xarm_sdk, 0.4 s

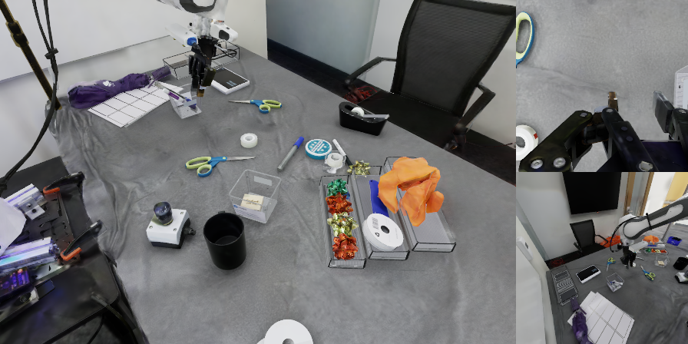R 614 148 143, -35 3 -94, 5 100 1, 40. Camera 265 -721 617, 40 62 -68, 82 -58 -5
arm.set_servo_cartesian([614.4, 147.7, 142.5, 179.4, -20.3, 177.5])
arm.set_gripper_position(382)

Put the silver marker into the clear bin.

arm.set_servo_cartesian([640.5, 13.5, 126.9, 180.1, 0.5, 192.0])
arm.set_gripper_position(380)
